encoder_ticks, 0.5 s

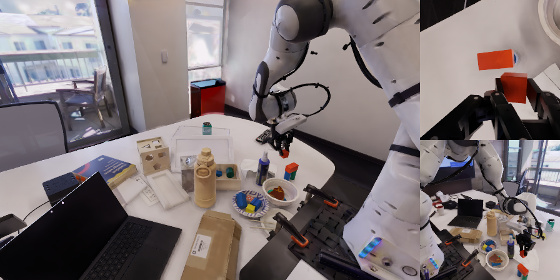R joints 12 43 -39 -124 13 145 -13, 415 -295 158, -31 -19 -93, 31 91 -29, 32. Camera 44 530 667, 65 -60 -48, -67 -74 1
2187,2532,1607,640,2200,3701,1895,32

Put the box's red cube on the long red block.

2137,2532,1627,574,2194,3821,1803,0
